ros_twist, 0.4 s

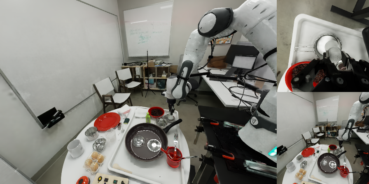R 384 -311 99, -3 1 -100, -28 96 2, 36. Camera 400 435 694, 31 -83 -45, -95 -31 -8

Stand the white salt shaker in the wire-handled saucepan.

twist: {linear: {x: 0.002, y: -0.001, z: -0.026}, angular: {x: -0.01, y: -0.01, z: -0.01}}
gripper: {position: 0.000}
